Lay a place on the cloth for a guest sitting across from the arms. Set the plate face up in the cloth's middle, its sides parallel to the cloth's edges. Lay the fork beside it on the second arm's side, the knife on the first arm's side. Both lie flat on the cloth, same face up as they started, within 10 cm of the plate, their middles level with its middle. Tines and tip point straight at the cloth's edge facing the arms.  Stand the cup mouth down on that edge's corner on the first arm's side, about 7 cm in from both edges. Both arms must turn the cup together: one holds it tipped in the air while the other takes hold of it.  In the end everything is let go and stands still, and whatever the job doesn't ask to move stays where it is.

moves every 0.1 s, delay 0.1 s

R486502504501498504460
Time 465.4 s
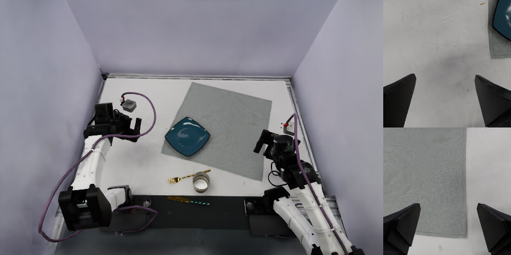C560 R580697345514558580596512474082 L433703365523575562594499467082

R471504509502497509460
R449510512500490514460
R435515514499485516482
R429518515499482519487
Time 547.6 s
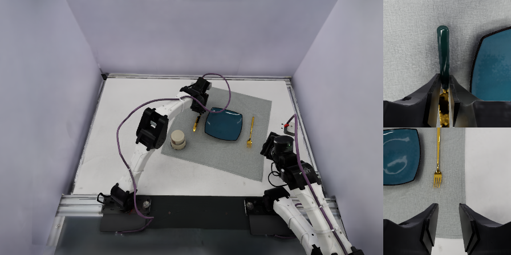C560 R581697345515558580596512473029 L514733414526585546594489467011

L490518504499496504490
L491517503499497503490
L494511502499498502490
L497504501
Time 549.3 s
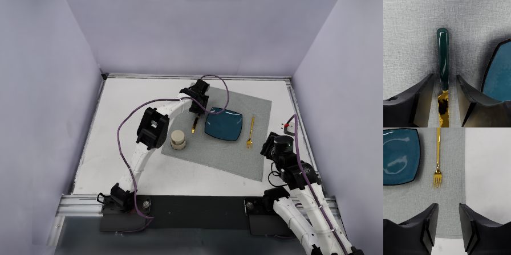C560 R581697345515558580596512473029 L512737415523585547595491470030

L502461504507501496500
L502447505511501494500
L485442493511502494500
L470437484511502495500
L454437474510502496500
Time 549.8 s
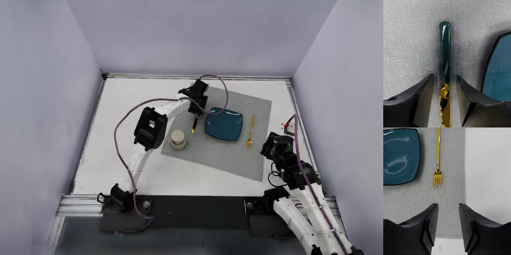C560 R581697345515558580596512473029 L507734411523585548595491470030

L448440473511503496500
L447448469510505497500
L447456465509506498500
L450460464509507498500
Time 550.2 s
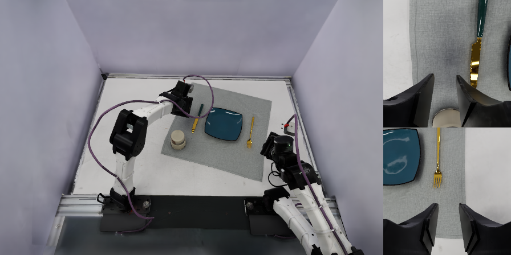C560 R581697345515558580596512473029 L486723400521583552596493473030

L450463462508508499500
L450463461508509499500
L449464460508509499500
L449467458507510499500
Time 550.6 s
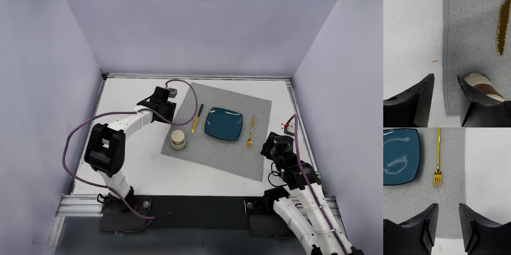C560 R581697345515558580596512473029 L467715387521581555596495472030

L449471455506510500500
L450474453504510500500
L451477451502511501500
L453479454502509501500
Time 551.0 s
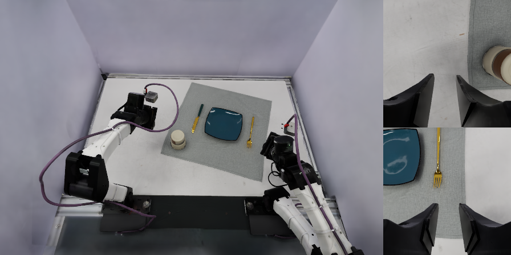C560 R581697345515558580596512473029 L448707376521577561596497471030

L455480458502507501500
L468486466501506500500
L480490473500506499500
L497496481499508499500
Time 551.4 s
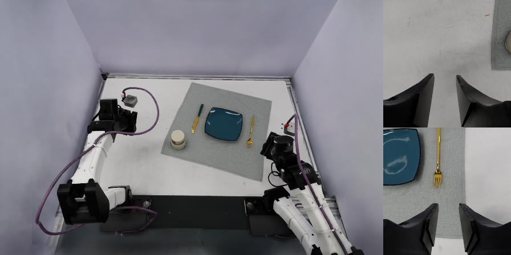C560 R581697345515558580596512473029 L432701368517574565597500475030

L506499486498509498500
L509499489499508498500
L509498491500507498500
L508497492500506498500
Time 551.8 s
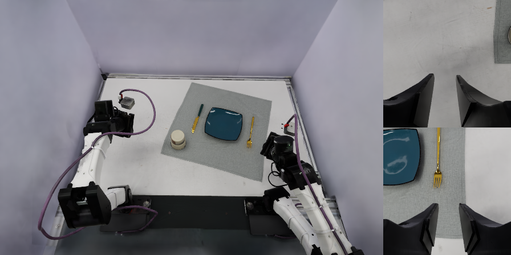C560 R581697345515558580596512473029 L431701367518575563596500472030

L508497493500506498500
L506496494500505499500
L504498496500503499500
L502499498
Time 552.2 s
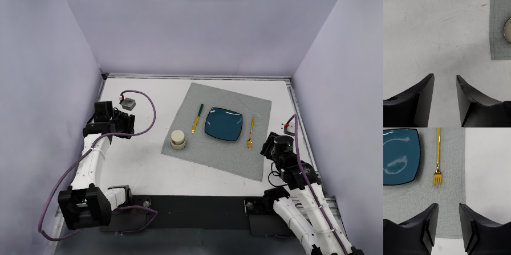C560 R581697345515558580596512473029 L433701365522575562595499468030

hold
hold
hold
hold
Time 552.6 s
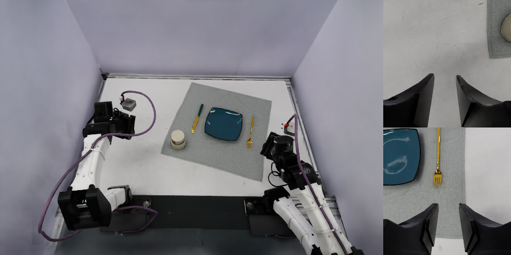C560 R581697345515558580596512473029 L433701365523575562594498467030

hold
hold
hold
hold
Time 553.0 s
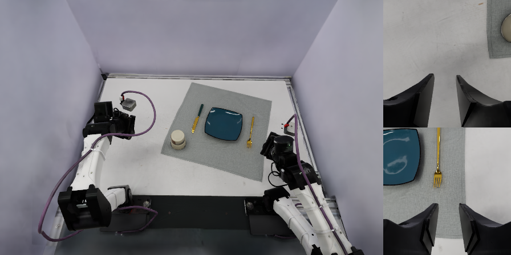C560 R581697345515558580596512473029 L433701365523575562594498467030

hold
hold
hold
hold
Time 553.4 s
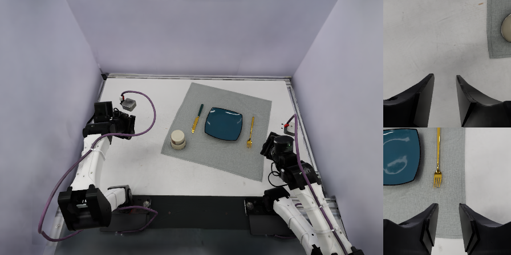C560 R581697345515558580596512473029 L433701365523575562594498467030

hold
hold
hold
hold
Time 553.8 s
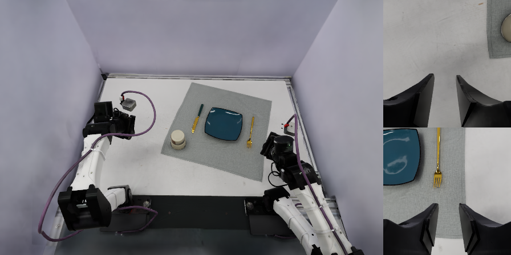C560 R581697345515558580596512473029 L433701365523575562594498467030

done
